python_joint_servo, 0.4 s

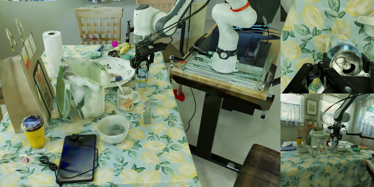R joints -15 18 -22 -123 10 139 76, 455 -336 153, -1 1 -100, 87 -49 -1, 64. Camera 1551 262 830, -73 -41 -55, -49 87 1
arm.servo_j([-0.255, 0.310, -0.387, -2.153, 0.167, 2.434, 1.331])
arm.gripper.move(0.064)

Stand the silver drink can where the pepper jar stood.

arm.servo_j([-0.311, 0.379, -0.389, -2.131, 0.209, 2.475, 1.247])
arm.gripper.move(0.024)
